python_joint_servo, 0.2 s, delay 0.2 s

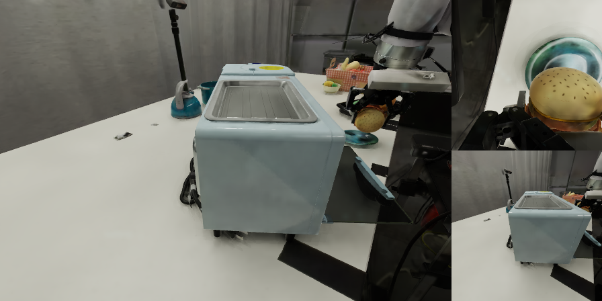R joints -97 25 49 -151 -91 157 118, 311 -242 58, 4 -19 -98, 99 15 1, 74. Camera 403 455 317, 40 -76 -51, -89 -45 -3
arm.servo_j([-1.697, 0.437, 0.857, -2.641, -1.593, 2.739, 2.059])
arm.gripper.move(0.074)

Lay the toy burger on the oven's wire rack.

arm.servo_j([-1.486, -0.076, 0.868, -2.896, -0.585, 3.018, 1.264])
arm.gripper.move(0.033)
